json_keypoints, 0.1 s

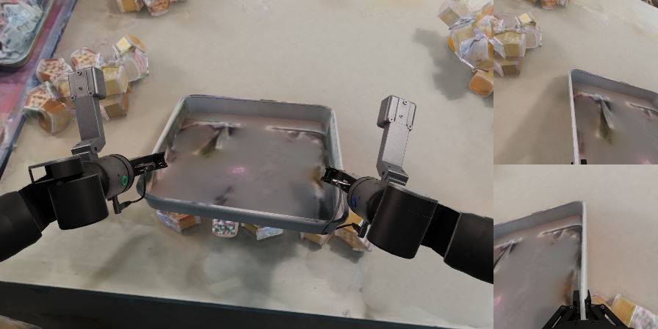R 504 -78 173, 61 18 -77, -12 -94 -31, 5. L 497 240 176, 62 -15 -77, 16 -94 31, 4. Camera 114 38 874, 49 5 -87, 11 -99 0
{"right": {"points": [430.9, -99.1, 265.6, 505.5, -66.3, 176.7, 502.6, -89.4, 169.1]}, "left": {"points": [423.1, 257.7, 269.0, 499.3, 228.6, 180.1, 495.5, 251.2, 172.7]}}

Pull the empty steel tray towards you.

{"right": {"points": [458.5, -112.6, 251.2, 537.1, -82.7, 164.9, 534.8, -101.5, 158.6]}, "left": {"points": [445.7, 243.5, 251.8, 524.8, 216.3, 165.2, 521.7, 235.1, 158.8]}}
